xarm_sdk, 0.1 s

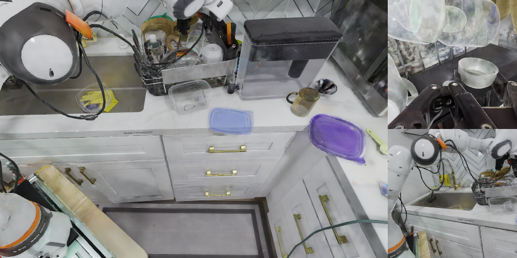R 863 -14 160, 50 21 -84, 65 54 53, 42. Camera 163 -448 569, 49 36 -79, 59 -81 0
arm.set_servo_cartesian([863.0, -13.7, 160.5, 147.6, 7.6, 124.8])
arm.set_gripper_position(413)

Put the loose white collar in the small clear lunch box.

arm.set_servo_cartesian([851.9, -10.6, 178.7, 146.6, 8.3, 125.7])
arm.set_gripper_position(15)
